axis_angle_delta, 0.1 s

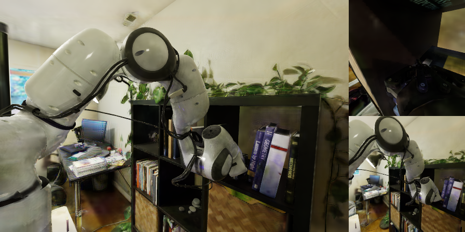R 717 -238 23, 76 -10 -64, 64 -10 76, 0. Camera 12 -453 327, 72 69 -7, 69 -72 2

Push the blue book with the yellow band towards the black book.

position: 0.0 -1.5 0.0; rotation: -0.30 0.18 -0.94 1.6; gripper: 0.0
